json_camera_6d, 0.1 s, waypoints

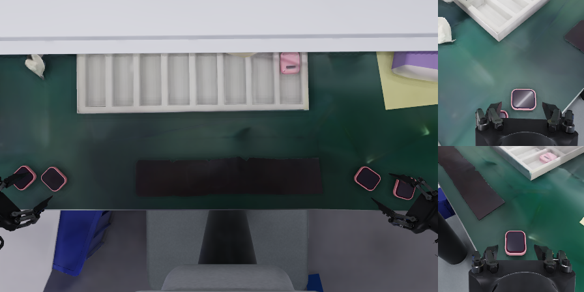R 355 90 916, -50 -39 78, 56 -83 -5, 65. L -393 88 925, 35 -38 86, 71 70 2, 72. Camera 967, -2 5 -100
{"right": {"position": [0.355, 0.090, 0.916], "rotation": [-0.660, -0.411, -0.629, 0.561, -0.826, -0.049], "gripper": 0.065}, "left": {"position": [-0.393, 0.088, 0.925], "rotation": [0.611, -0.602, -0.513, 0.710, 0.704, 0.020], "gripper": 0.072}}

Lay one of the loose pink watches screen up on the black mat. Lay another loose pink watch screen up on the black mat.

{"right": {"position": [0.347, 0.085, 0.928], "rotation": [-0.665, -0.408, -0.625, 0.554, -0.831, -0.047], "gripper": 0.065}, "left": {"position": [-0.389, 0.086, 0.939], "rotation": [0.612, -0.603, -0.513, 0.709, 0.704, 0.019], "gripper": 0.073}}
